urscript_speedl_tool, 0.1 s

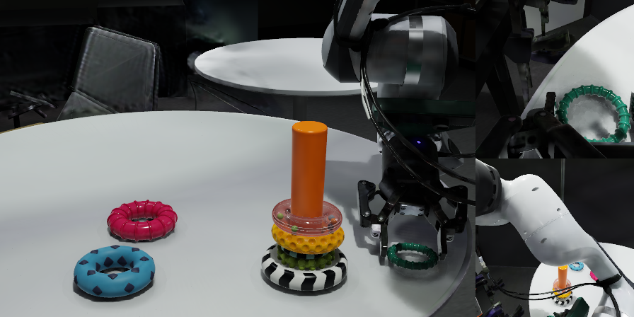R 218 434 802, -11 50 -86, -99 1 14, 64. Camera 456, 0 36 93, 100 0 0

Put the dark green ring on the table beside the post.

speedl(in_tool([0.000, 0.000, 0.000, 0.00, 0.00, 0.00]), a=5)
rq_move(185)
